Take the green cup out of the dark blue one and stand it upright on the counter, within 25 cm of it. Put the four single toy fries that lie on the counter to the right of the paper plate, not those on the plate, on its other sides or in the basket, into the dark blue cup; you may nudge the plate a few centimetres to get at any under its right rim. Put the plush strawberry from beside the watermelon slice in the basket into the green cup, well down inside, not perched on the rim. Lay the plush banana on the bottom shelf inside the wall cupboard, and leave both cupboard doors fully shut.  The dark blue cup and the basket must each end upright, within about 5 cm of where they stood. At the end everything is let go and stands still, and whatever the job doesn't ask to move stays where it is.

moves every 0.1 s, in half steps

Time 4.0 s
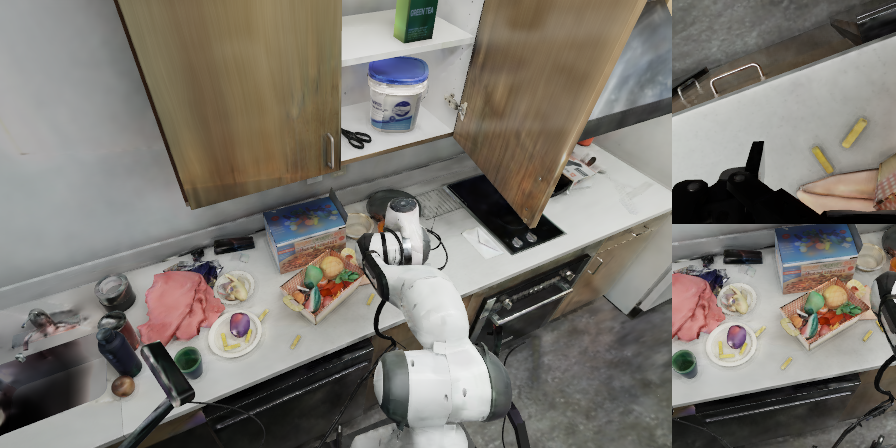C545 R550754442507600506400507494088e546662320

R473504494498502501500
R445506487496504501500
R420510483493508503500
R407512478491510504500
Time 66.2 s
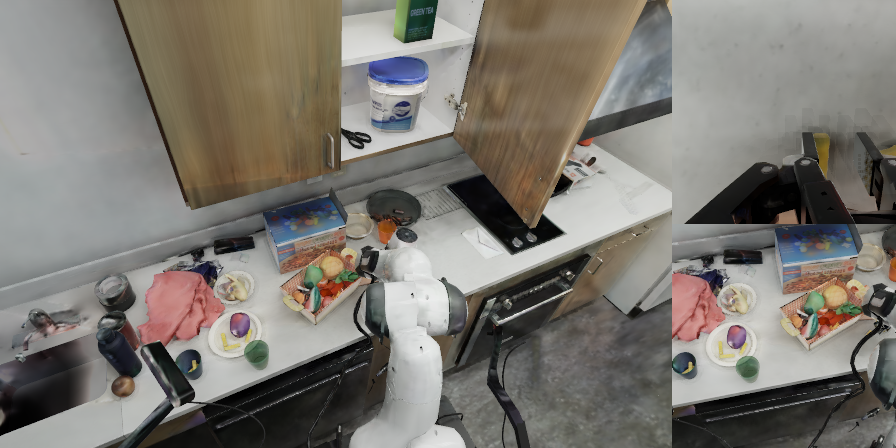C545 R546809473489599512420498440029e543679368

R499522529
R499518529
R499514529
R499512529
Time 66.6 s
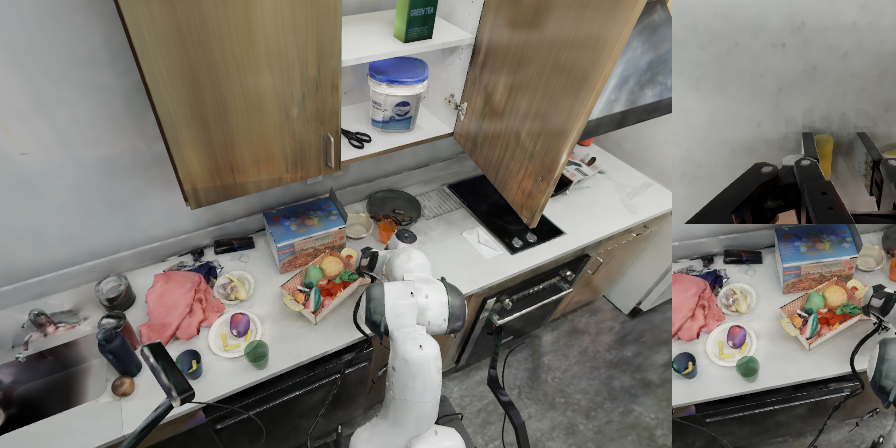C545 R546809474489599512420499441029e543679369

R499512522
R500510516
R500506508
R500500500
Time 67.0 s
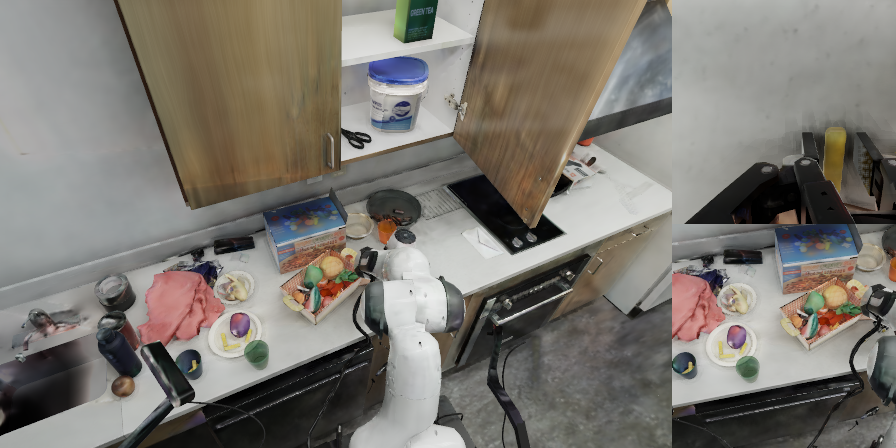C545 R546811477490598514419500441029e543681371

R500500500
hold
hold
R500500498500500500470
R500500498500500500470
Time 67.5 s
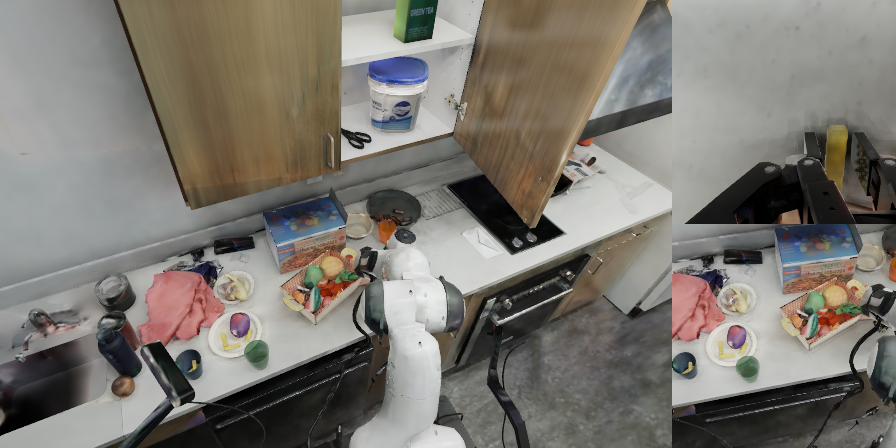C545 R546811477490598514419500441021e543681371

R501500496500500500473
R501502496500500500483
R501502496500500500488
R501502496500500500488
R501502496500500500488
R501502496
R501502496
R501502496
R501502496
R502454492
R504406491
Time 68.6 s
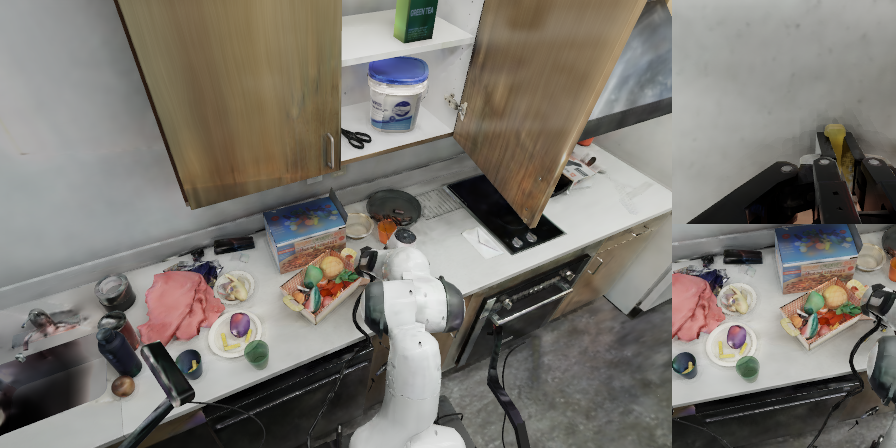C545 R546810478489598515419500441011e543680370

R505360489
R507326481
R507360479
R497362470492502498490
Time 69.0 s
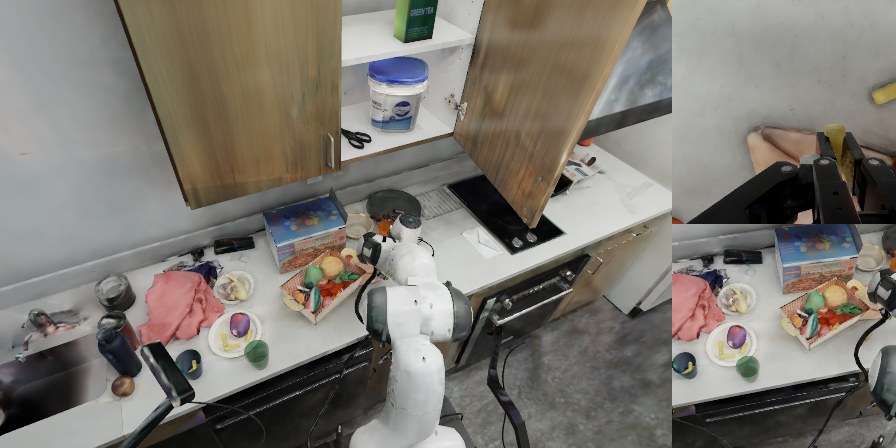C545 R546790478488598517420500440011e543674361

R488366464492502498490
R463380454487508495490
R443392447485514494490
R427422442483516494490
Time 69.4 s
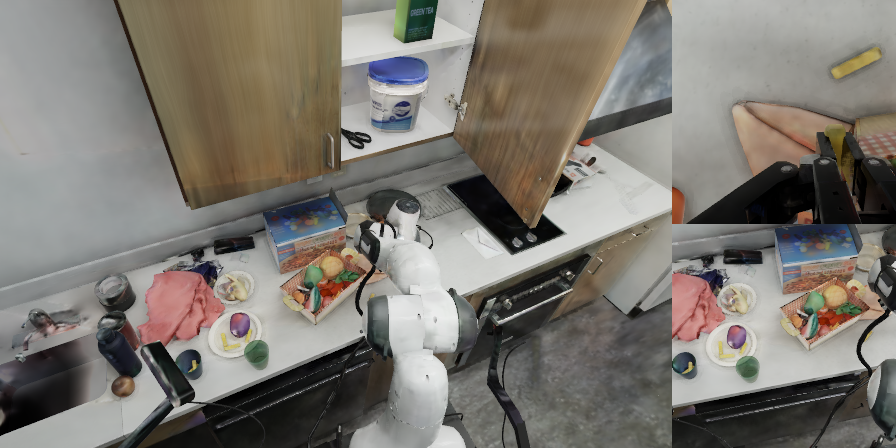C545 R542777475488598514419498441011e543670353

R422448440481518493490
R426470439481518492490
R430482438483518492490
R431488436484518490490
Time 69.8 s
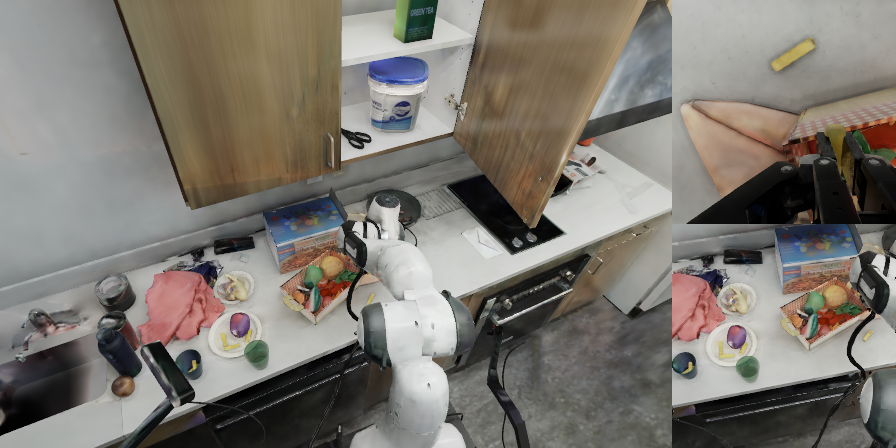C545 R528772469489599509416495447011e540668349

R433486435484518490490
R433484435484518490490
R433482435486518490490
R435482435486518490490
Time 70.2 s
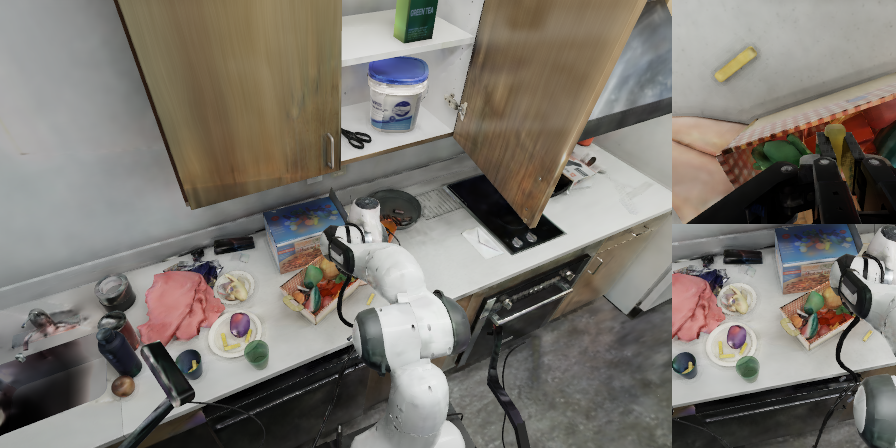C545 R513773461490599502412492453011e537667348

R435482435486518490490
R437482438486518490490
R437482438486518489490
R439482438486518489490
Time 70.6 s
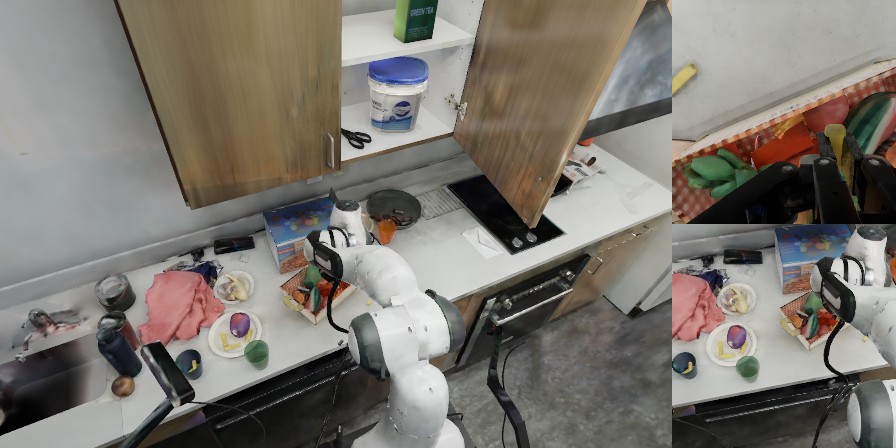C545 R500774454491599497409490460011e535667346

R438480440486518489490
R438480442486518489490
R437480444486518489490
R437478446486518489490
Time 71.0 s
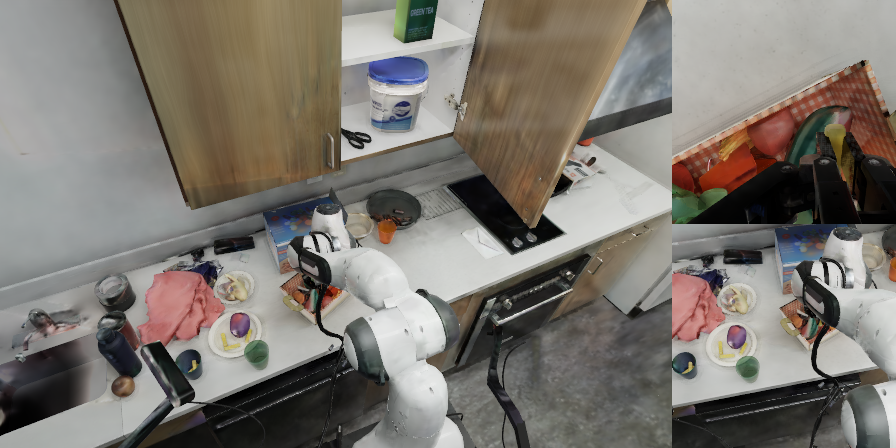C545 R488774446492599491406489466011e533667346

R434478449486518489490
R433480453486518489490
R430482455486518490490
R428484456486518490490
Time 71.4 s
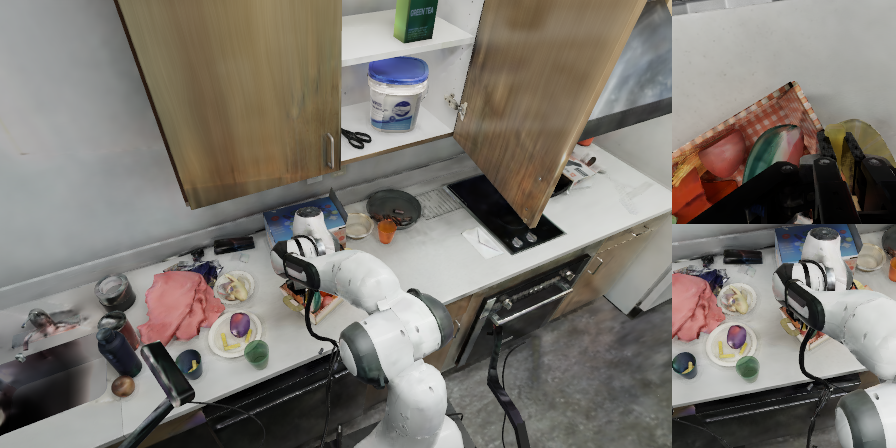C545 R476773438493599487404490473011e530667345

R426486458485518492490
R424488457485518492490
R422488457483520492490
R422486457483520492490
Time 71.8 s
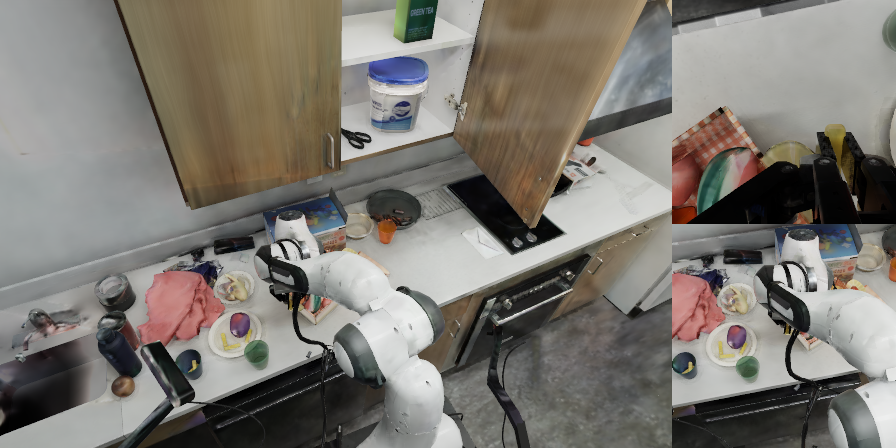C545 R465774432493598483403490478011e528668346

R421486459483520492490
R421486459483518492490
R421486459483518492490
R421486459484518490490
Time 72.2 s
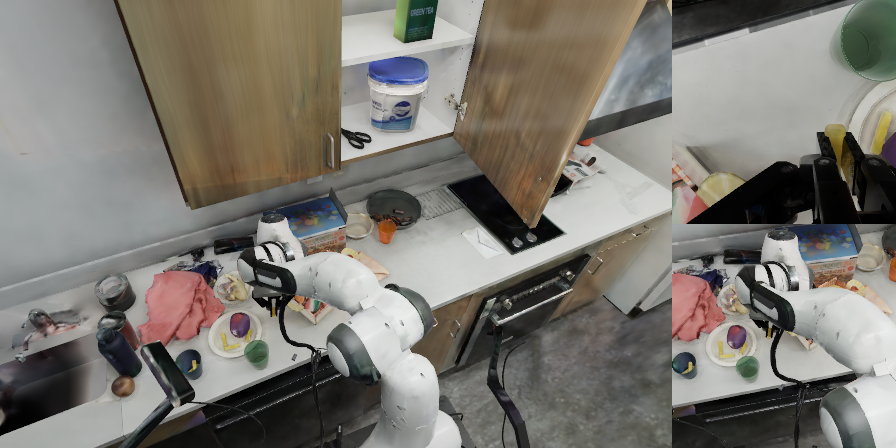C545 R451774425493597476401489487011e523670349

R419486458484518490490
R419486458484518490490
R419486458484518490490
R421486459484520490490
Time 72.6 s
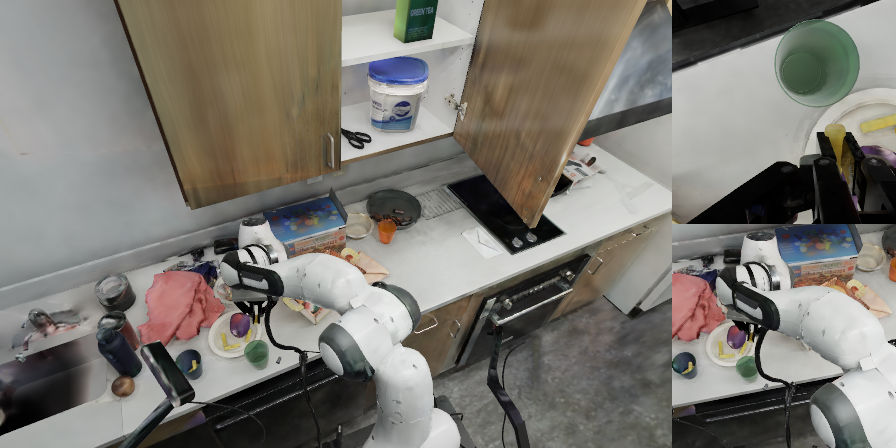C545 R439774419492596472401490493011e519672352

R421486459484520490490
R421486459486518490490
R419486458486518490490
R419486458484518490490
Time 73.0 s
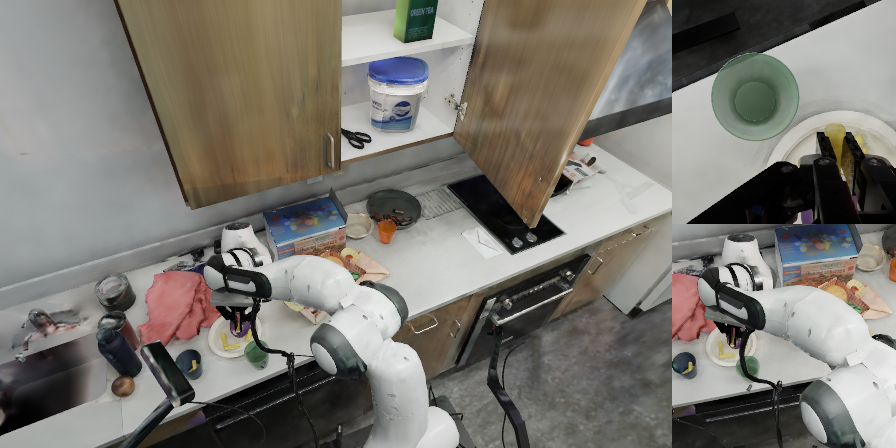C545 R425775412491594467400490501011e514676355

R419486458484518490490
R419486458484518490490
R419488458484516488490
R419488458484516488490
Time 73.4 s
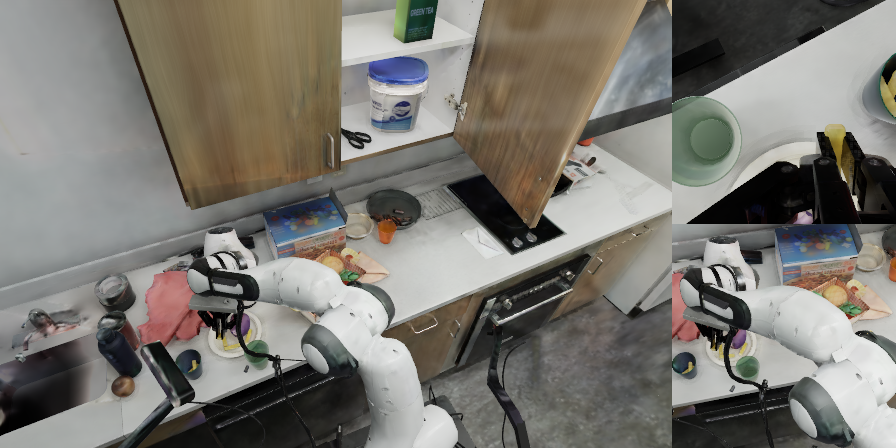C545 R412775405489592462401492509011e509680357

R419488458484516488490
R419488458486516489490
R421488461486516489490
R445488473490512489490
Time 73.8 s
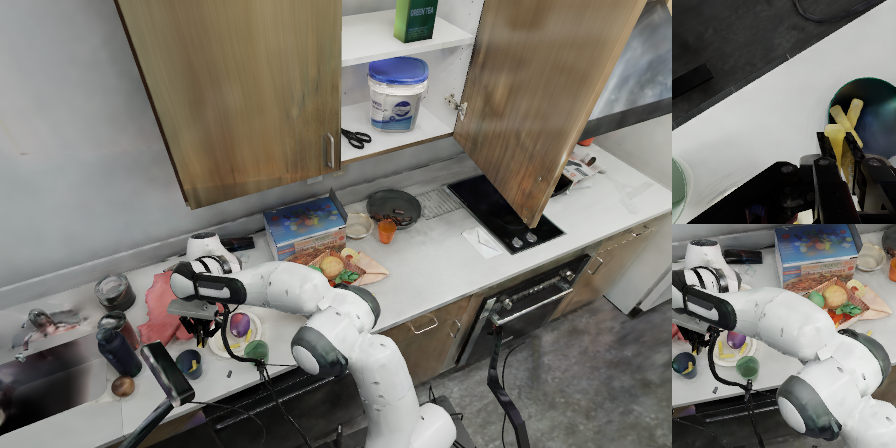C545 R400775398488590457401493515011e503685359

R451490474490510489490
R456492477490510489490
R458492478490512489490
R468492480492510490490
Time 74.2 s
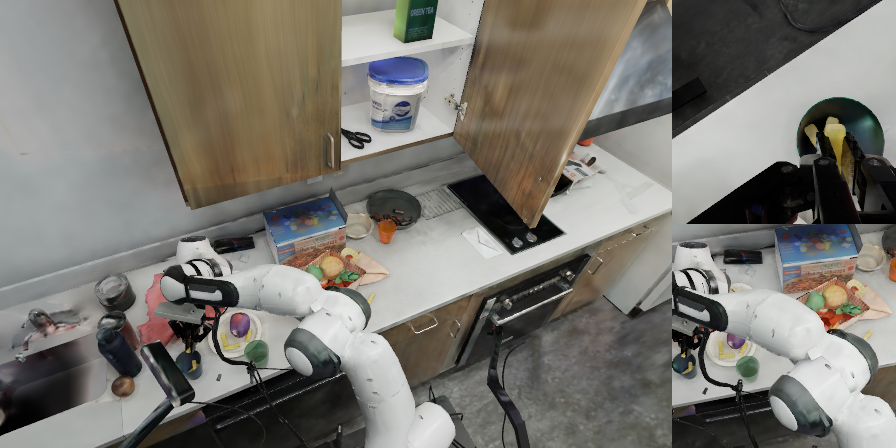C545 R393776396487588455402494518011e499688361

R477498484492508490490
R485502486492506490490
R488502489492506490490
R490502489494506490490
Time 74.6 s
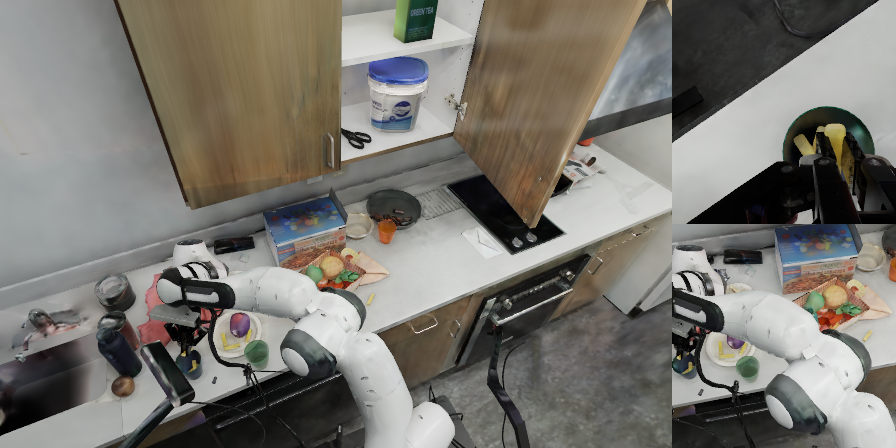C545 R389779394486587453402495521011e497691362

R492500490494506490490
R490500489496506491490
R490500489496506491490
R492498490496506493490
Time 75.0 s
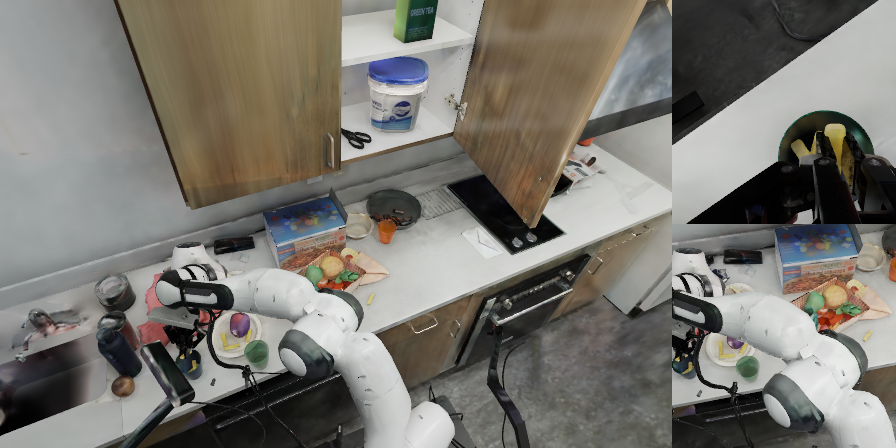C545 R388781393486587452402496521011e495693362

R494494492497506493490
R495490495497506493490
R497488497499506494490
R497486497499504494490
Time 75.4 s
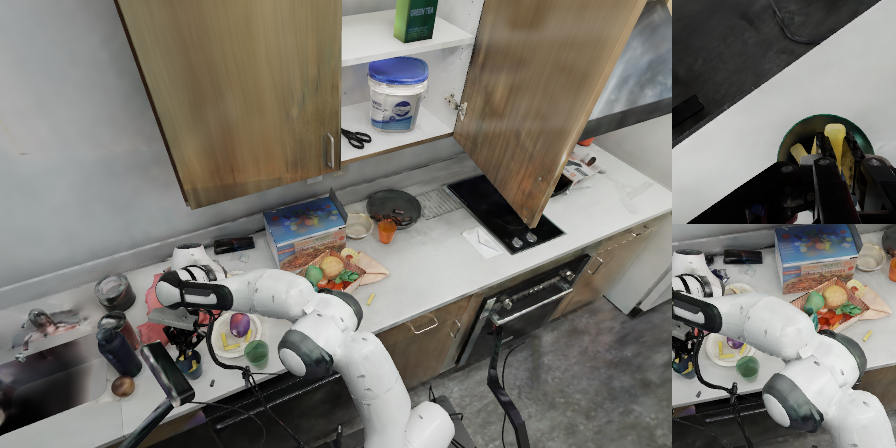C545 R388782392486586451403497522011e495693363

R497488497499504494490
R499490498499504494490
R502494499499502494490
R506498499
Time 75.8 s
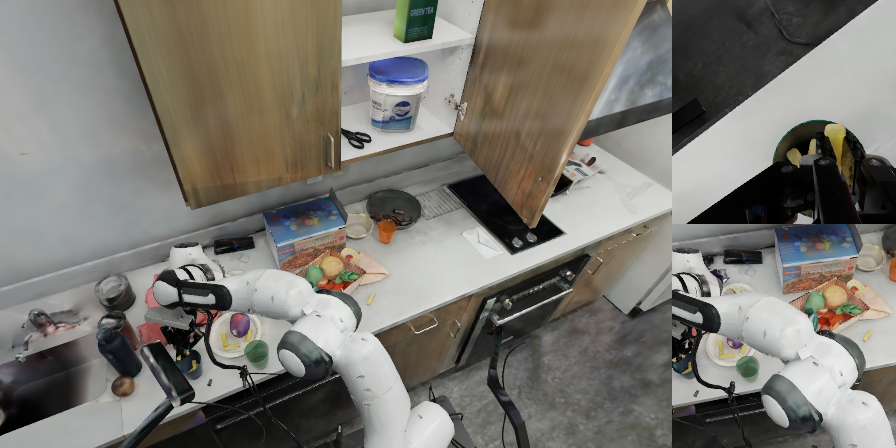C545 R386780392486586451403498524011e495693362

R507500504
R507502504
R505502503
R503502503
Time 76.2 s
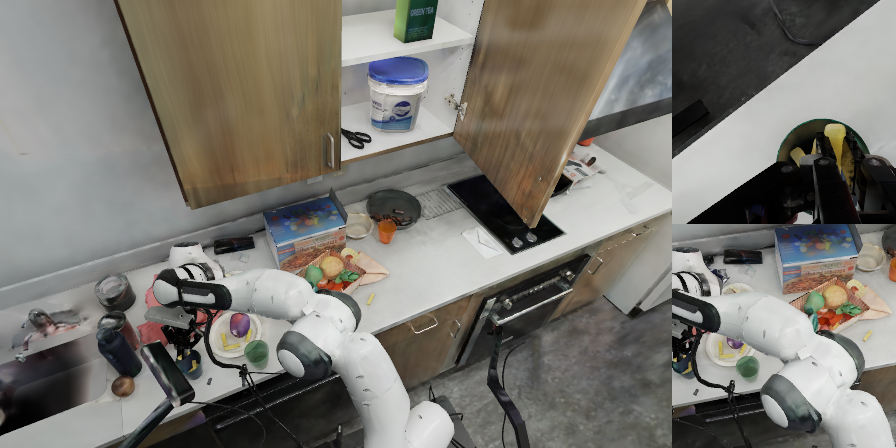C545 R387780392487586451403500524011e494694362

hold
hold
hold
hold
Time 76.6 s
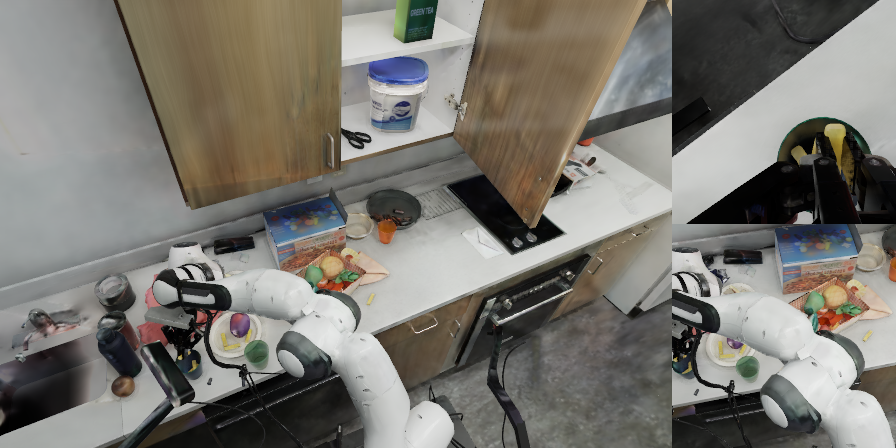C545 R387780392488587451403500524011e494694362

hold
R500520500
R500540498
R499558498
R497568497
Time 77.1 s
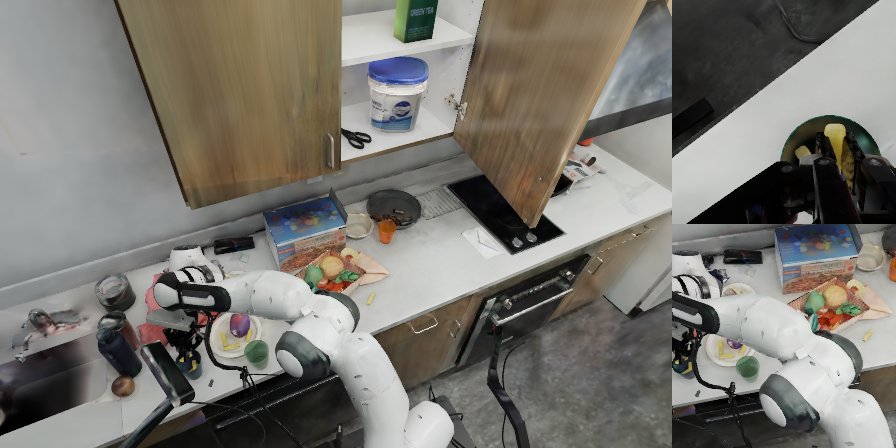C545 R388784392489586451403502524011e493695363

R496574499
R496574501
R496552501503498505490
R498530501503498505490
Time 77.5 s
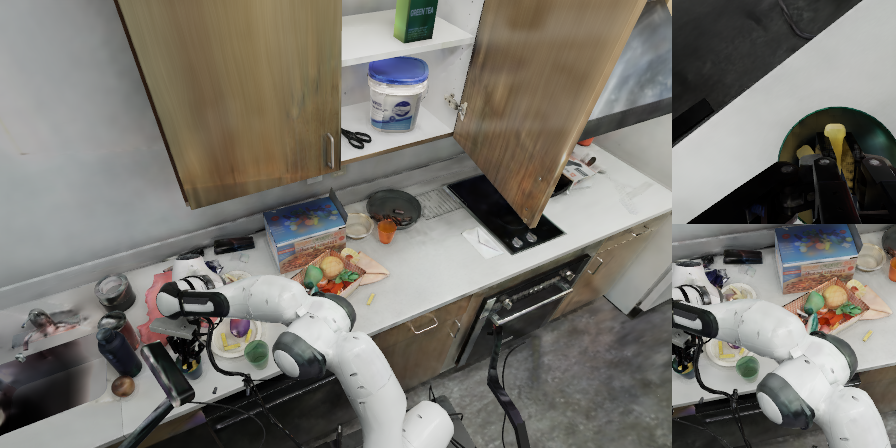C545 R388793391490586450403503525011e491699364

R497512503504498507514
R497504505504498507509
R497502503504498507509
R497502503504496507500
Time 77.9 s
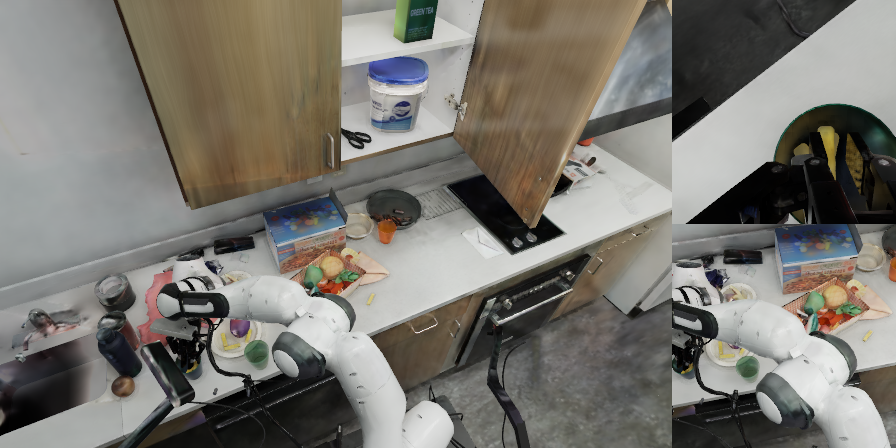C545 R387795392489586450403502525020e491699365

R500502500503498505500
R502502499
R505498497
R505496497
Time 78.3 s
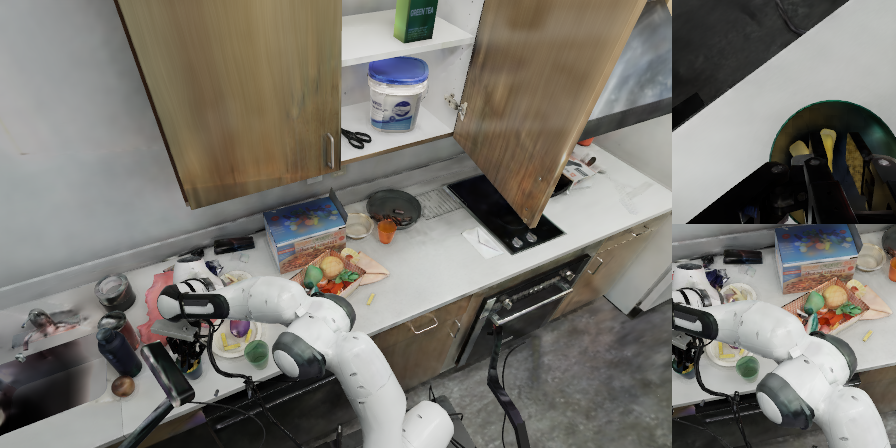C545 R387796392488587452403500524020e491699365

R505494497
R502494499
R521460507502502500500
R537424517
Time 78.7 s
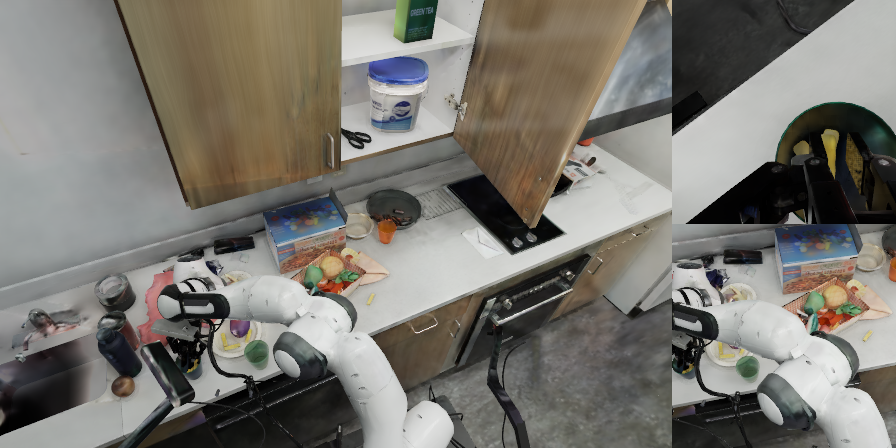C545 R388793392488587453403500524020e493696363

R560418526506504501500
R578426529506504501500
R594448526504504501500
R599468525504504501500
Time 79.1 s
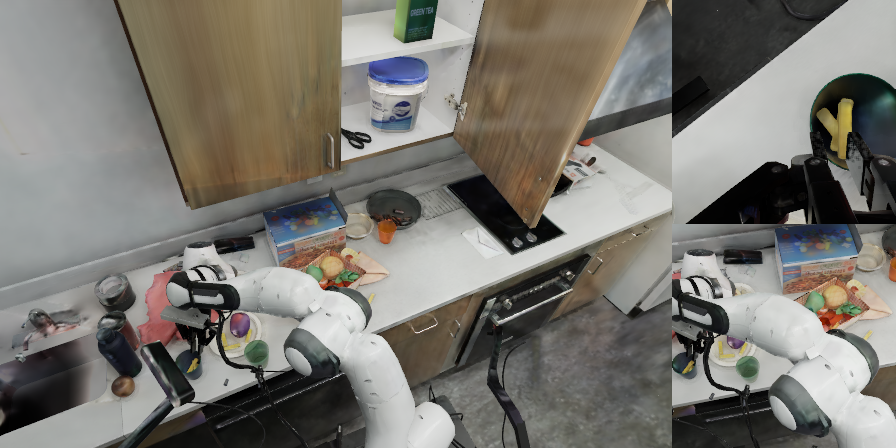C545 R398783399487590458403498526020e500687360

R595482524504504501500
R591488525506504501500
R587488525505506503500
R584486526505506503500
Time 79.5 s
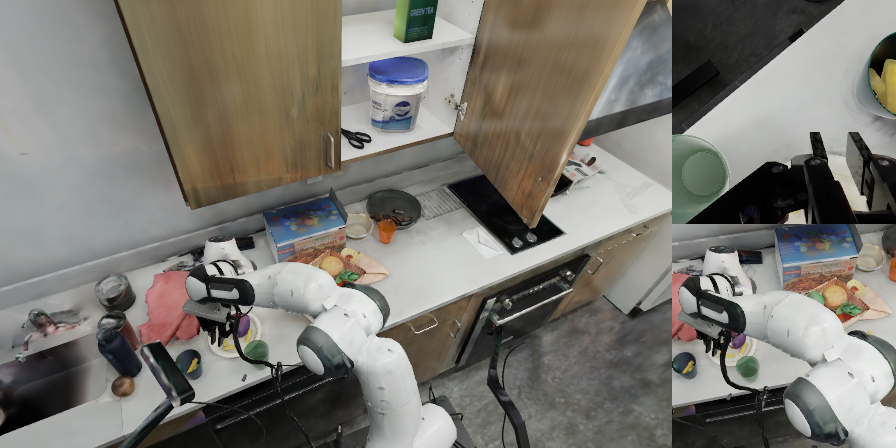C545 R412781404486591462404497528020e508680357

R584484526507506504500
R582482527507506504500
R580482527507504504500
R580482527507504506500
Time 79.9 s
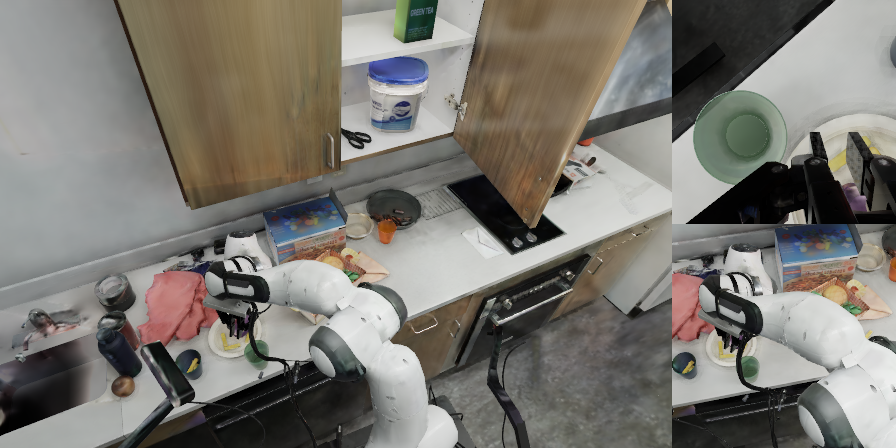C545 R426779410485593467405495530020e515674352

R579484529507504506500
R579486529507504504500
R577486530507506504500
R577488530509504504500
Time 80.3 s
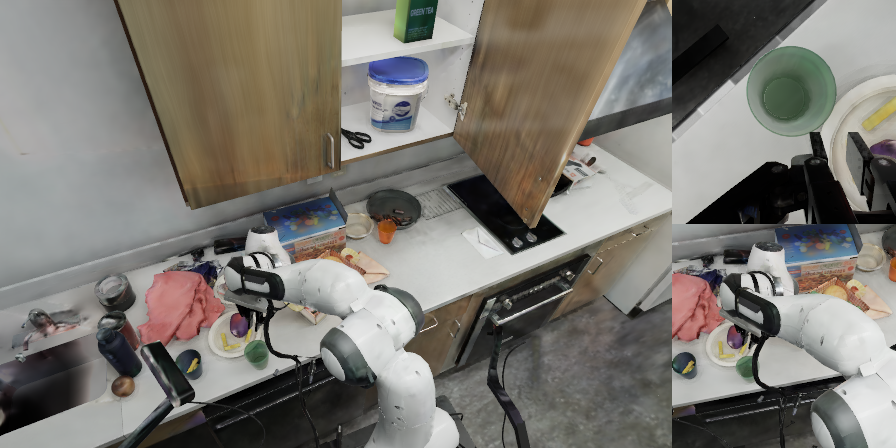C545 R439777415483594471406493532020e521670348

R577488532509504504500
R579490533509504504500
R578490535509504504500
R578492537509504504500
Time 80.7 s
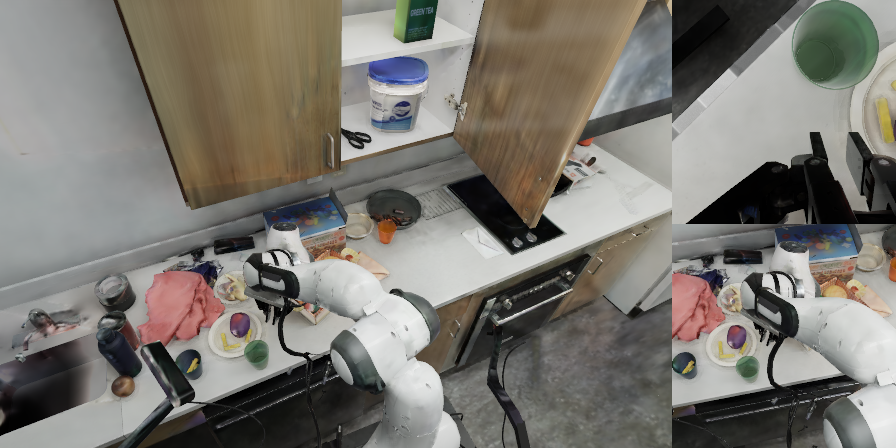C545 R452776421481595476407490534020e526667344

R578492537510504502509
R578494537510504502509
R577494539510502502507
R577496539510502500500
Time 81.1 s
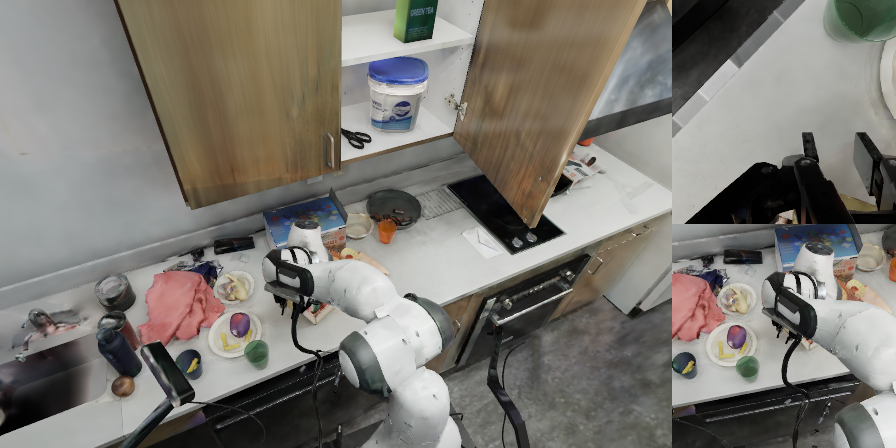C545 R464775426479596481408487536029e530666341

R579496541510502500500
R579498541510502500500
R580500544512502501500
R582500544513502499500
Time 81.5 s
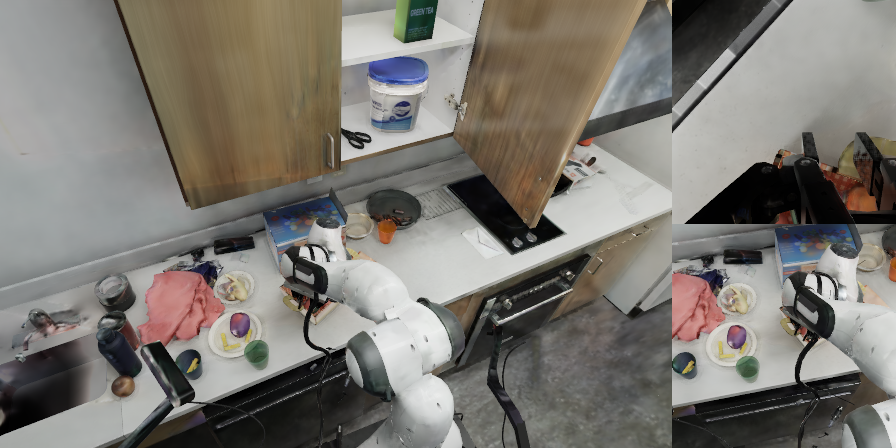C545 R476775431477596486409484538029e534665338

R582502544511502498500
R582502544511502498500
R582502546511502498500
R582504546511502498500
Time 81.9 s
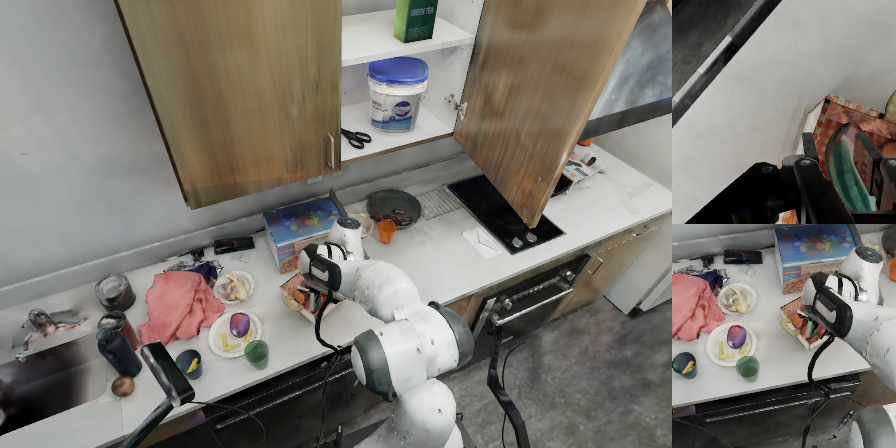C545 R491776438476597492410481540029e537664337

R582506546511500498500
R581506548511500498500
R581506548511502498500
R581506548511502498500
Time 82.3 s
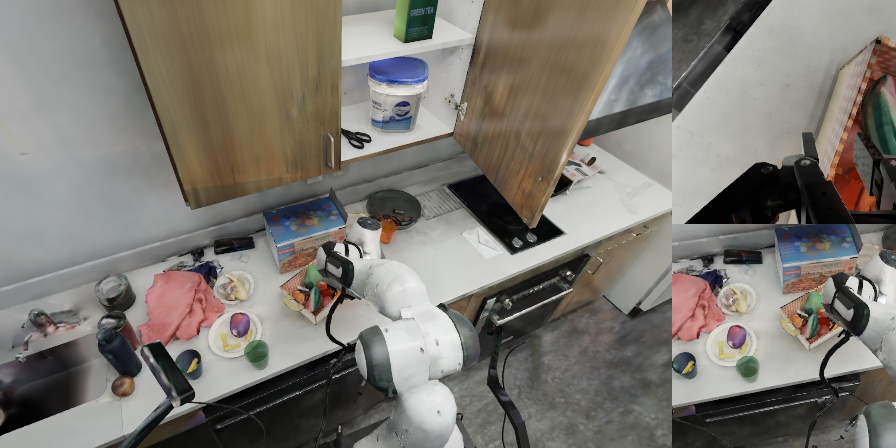C545 R503777443476597497411479541029e538664337

R581506550511502498500
R581508550511502498500
R578510551510502500500
R578512553510502500500
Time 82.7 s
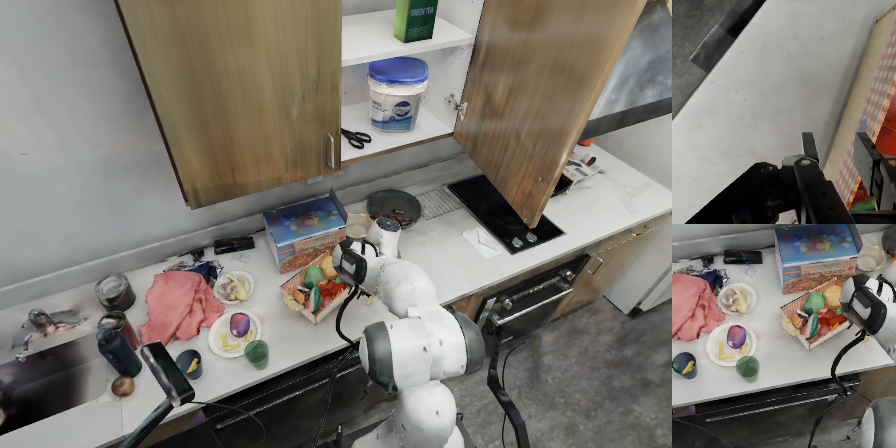C545 R518778449476597504412477541029e541664338

R575520557510502500500
R573528558510502502500
R562546558510502502500
R557562556510502502500
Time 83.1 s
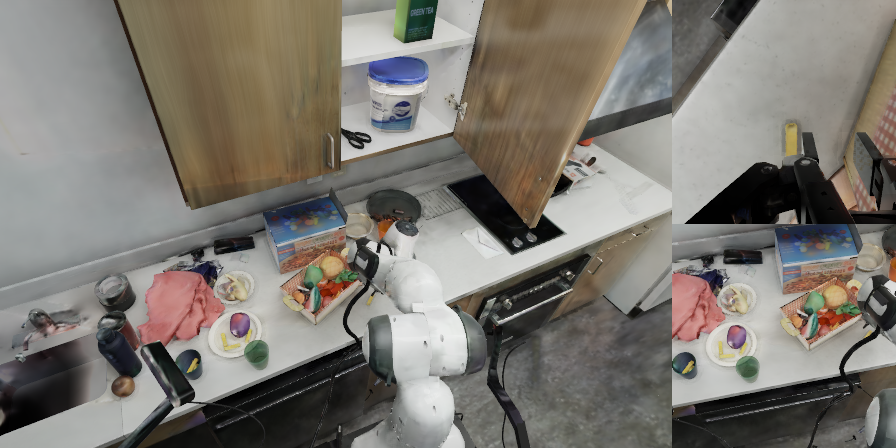C545 R531781454476596511413473542029e542665341

R537574552
R522576544
R511570540
R502548535
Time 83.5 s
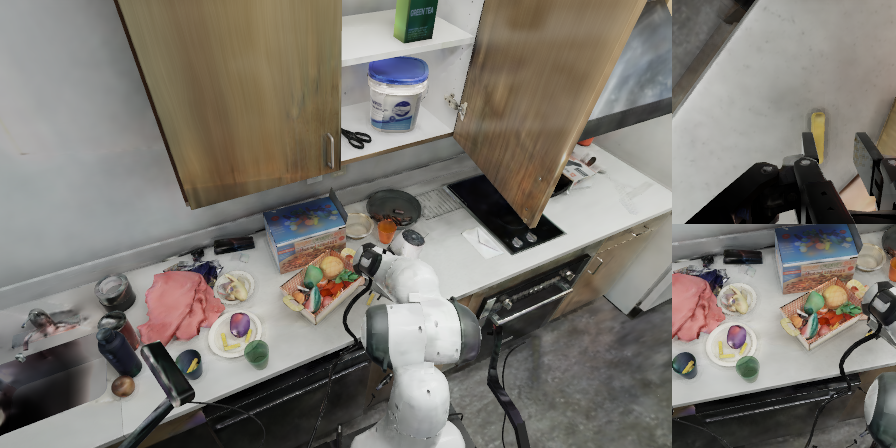C545 R535790456476596513413473542029e542667347

R496540534
R492532533
R490530533
R490530533
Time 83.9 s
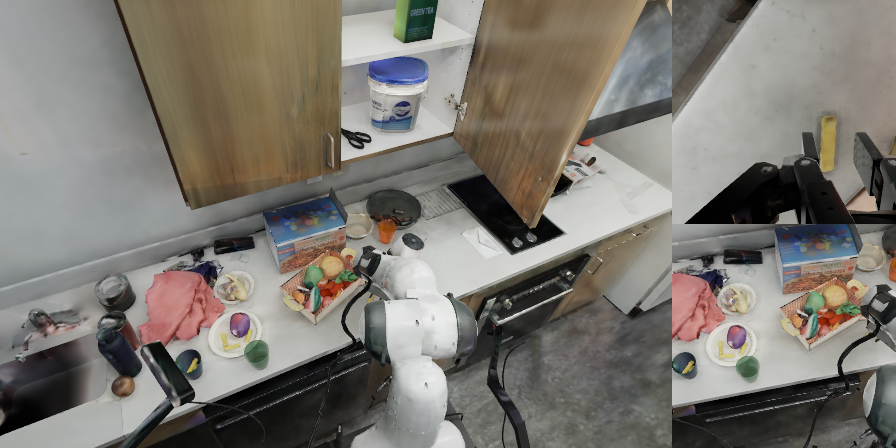C545 R536796457476596512413473542029e541668350

R488530532
R488530532
R488528532
R488528532
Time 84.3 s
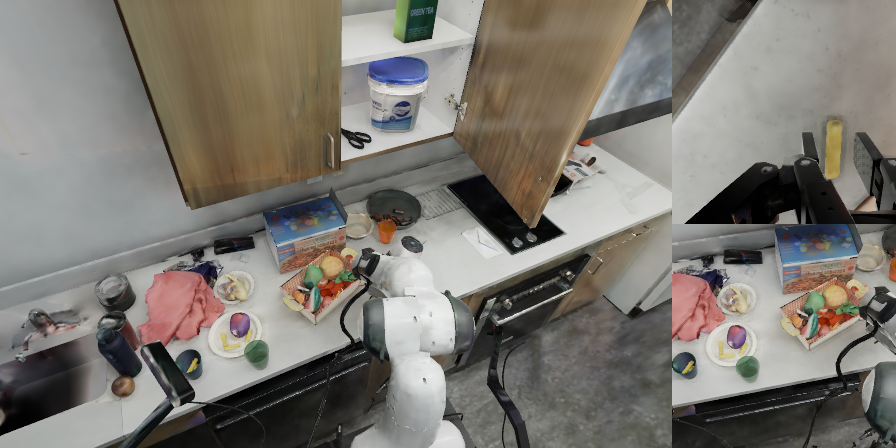C545 R536799457476596512413473542029e541669352

R488522532
R489516530
R489512530
R489508530
